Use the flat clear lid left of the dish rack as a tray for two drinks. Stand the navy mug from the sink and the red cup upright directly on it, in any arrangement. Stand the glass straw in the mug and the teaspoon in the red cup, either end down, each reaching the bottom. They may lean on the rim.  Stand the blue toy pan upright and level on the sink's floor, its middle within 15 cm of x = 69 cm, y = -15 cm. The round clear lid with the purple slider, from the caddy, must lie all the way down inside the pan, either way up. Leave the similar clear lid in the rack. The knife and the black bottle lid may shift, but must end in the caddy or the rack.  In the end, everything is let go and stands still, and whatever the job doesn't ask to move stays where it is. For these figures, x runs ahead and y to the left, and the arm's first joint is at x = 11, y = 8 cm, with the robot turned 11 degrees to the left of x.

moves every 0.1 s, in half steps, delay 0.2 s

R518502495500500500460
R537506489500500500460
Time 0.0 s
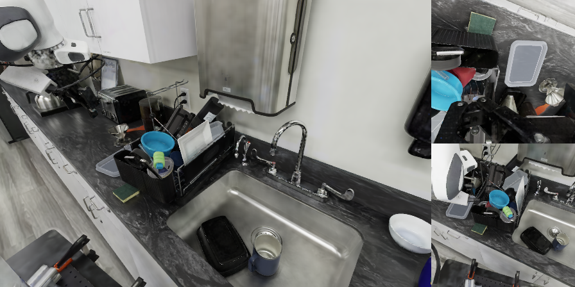C531 R398562406494595532408482536087e383481267

R574518477500500500460
R609526468500500500462
R637536458496502498472
R654542451494506498482
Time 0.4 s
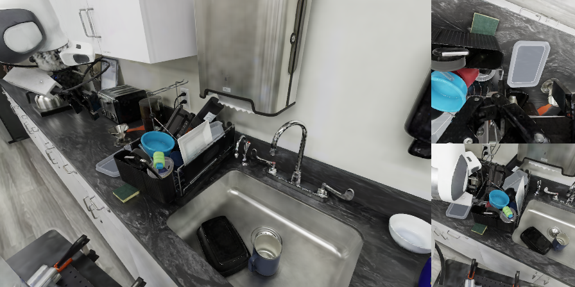C531 R403564404493595532409481536058e384481267

R660548449492508495492
R660550451490510497500
R660552453488510497500
R660552455488510497500
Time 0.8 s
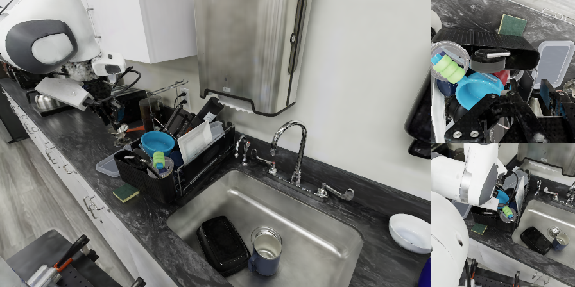C531 R424570397494596529410482541035e385481269

R663552460488508495500
R667548464490508495500
R669548466490506495500
R671550466490506497500
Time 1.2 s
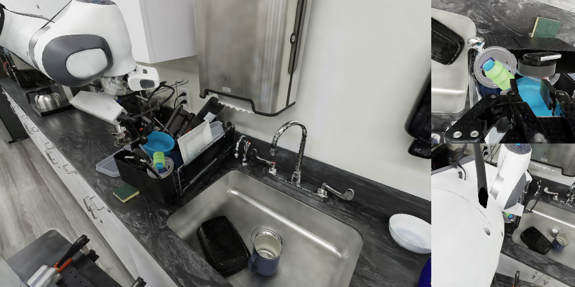C531 R446578388496597523413485547035e388478276

R673552466490506497500
R675556466488506497500
R675562466488508495500
R673566466488508495500
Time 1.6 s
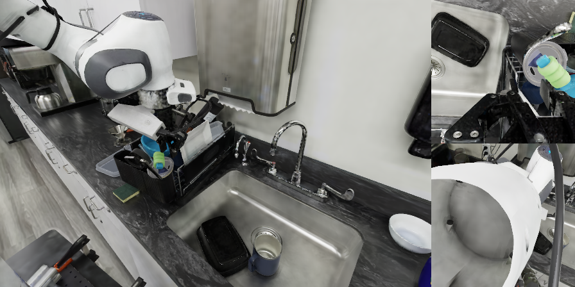C531 R468586381496598520415486551035e396476286

R671574466486508495500
R669578468486508497500
R664588472486508497500
R662594473488510497500
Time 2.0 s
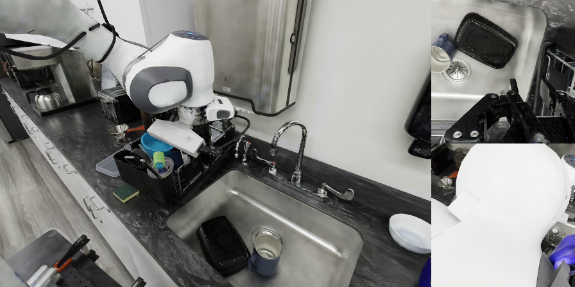C531 R491595373498599514418490556035e407477300

R656606475488510497500
R650616477490508497500
R638628480490508497500
R630638483492506497500
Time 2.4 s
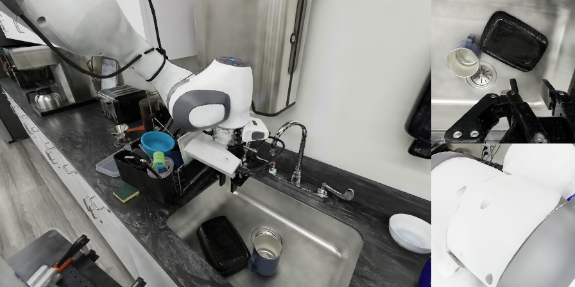C531 R513611366498600507422494562035e422484316

R607642490492506497500
R588642496492506497500
R566624505494504496500
R549606510496504496500
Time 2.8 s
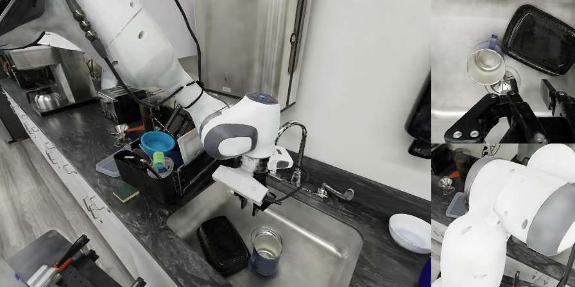C531 R525628362498600502424497565035e435494327

R537574515
R529548514
R525522514
R523506512
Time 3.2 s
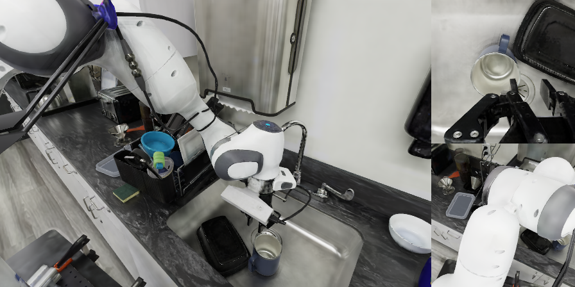C531 R530644361499600498425500566035e443504334

R521500510504502496500
R519498509
R515498509
R515500509
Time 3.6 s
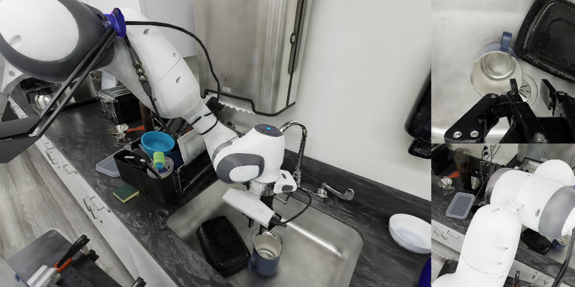C531 R531646362499600498425501566035e444506335

R514500507
R510502505
R506502502
hold
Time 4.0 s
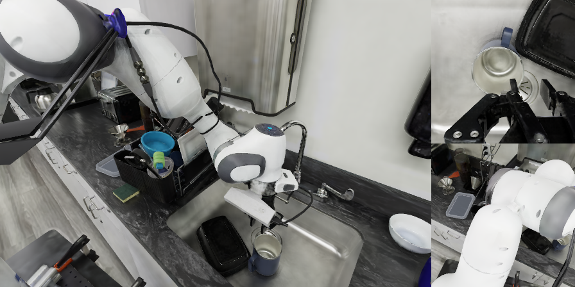C531 R532646363500600499426501567035e445506335

hold
hold
hold
hold
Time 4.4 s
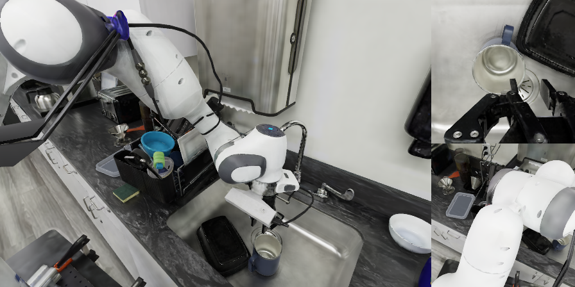C531 R533646363500600499426501567035e445507335

R496518500
R494536500
R494558500
R494570498
R498564496
R502556498
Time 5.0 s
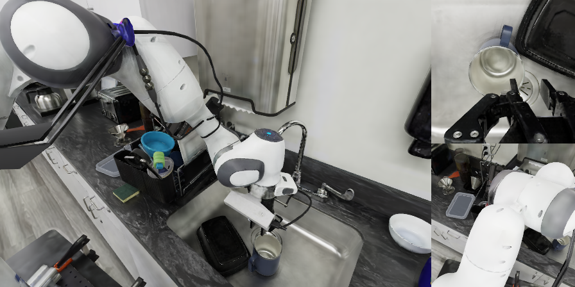C531 R532651363500600500426500567035e446509336

R504546500
R506536502
R506530502
R504524502
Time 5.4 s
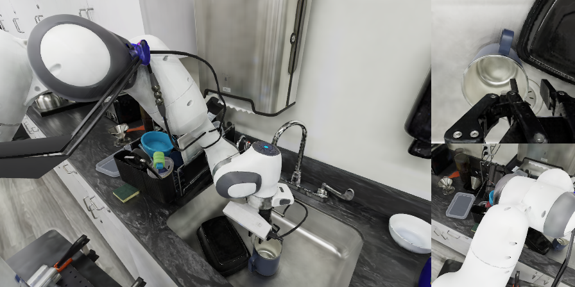C531 R531659363500600499426501567035e449514338

R504518502
R504516500
R504516500
R502518500
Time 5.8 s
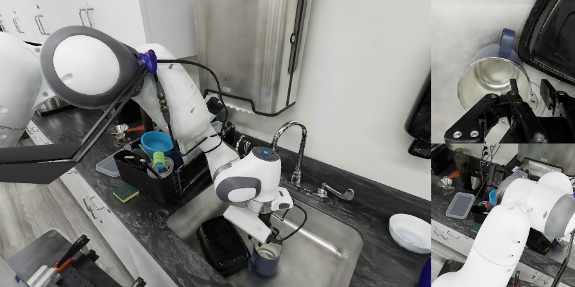C531 R532663363500600499426501567035e451516338

R502516500
R502510500
R502506502
hold
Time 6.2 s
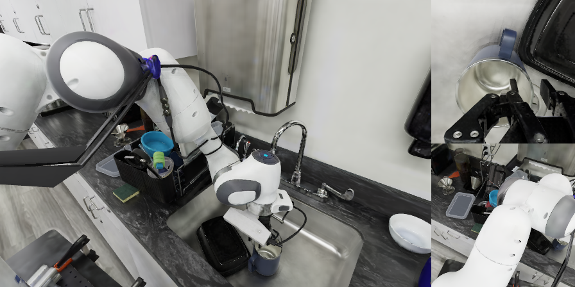C531 R532665363500600499426501567035e452518339

hold
R502500500502500500464
R502500500502500500464
R500500498500500500468
